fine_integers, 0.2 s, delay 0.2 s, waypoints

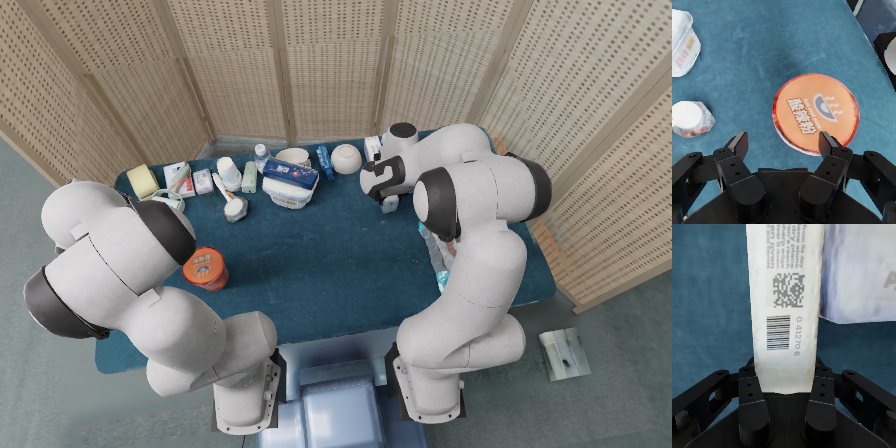R 505 -200 65, -5 -1 -100, 15 -99 1, 42. L 333 415 157, -5 -54 -84, -99 13 -2, 75. Camera -142 14 1173, 46 -3 -89, -5 -100 0
50535,-19973,6519,31216,2422,-827,4213,33320,41505,15664,17547,-20136,5458,7476

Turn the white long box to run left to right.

42015,-20677,7187,31270,2564,-756,302,37969,30484,15517,14978,-22915,4522,7500
